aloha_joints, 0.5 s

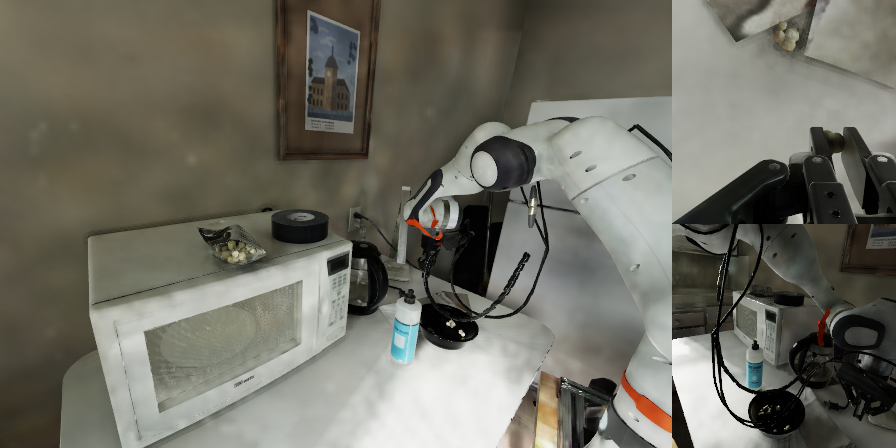R joints -20 45 -25 -93 25 134 -52, 519 -451 77, 0 0 -100, 7 100 0, 15. Camera 190 538 573, 59 -75 -30, -77 -64 5
[-0.344, 0.788, -0.433, -1.619, 0.430, 2.339, -0.902, 0.17]

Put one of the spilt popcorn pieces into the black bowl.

[-0.320, 0.737, -0.444, -1.697, 0.426, 2.365, -0.893, 0.17]
